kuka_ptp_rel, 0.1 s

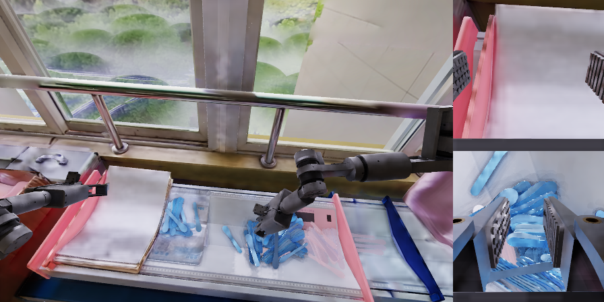R joints -32 74 17 -105 44 74 30, 407 -107 89, 25 20 -95, 91 -39 16, 26. L joints 90 87 -74 -122 8 73 -37, 479 441 160, 72 1 -69, 0 -100 -1, 81. Torso joints 144. Base. Camera 58 4 747, 72 1 -69, 4 -100 3

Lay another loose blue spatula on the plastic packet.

R: PTP_REL {A1 -0.08, A2 -0.97, A3 -0.83, A4 -1.25, A5 -1.02, A6 -0.44, A7 -0.48}
R: GRIP(27.6)
